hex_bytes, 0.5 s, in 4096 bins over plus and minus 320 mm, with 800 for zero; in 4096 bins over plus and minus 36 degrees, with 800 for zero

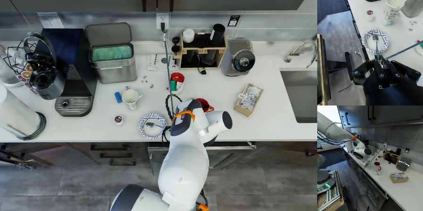R 69 969 353, -54 82 19, 35 2 94, 18. Camera 1061, 0 89 45, 100 0 0

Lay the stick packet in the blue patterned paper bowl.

7E37FE821800800800F4C
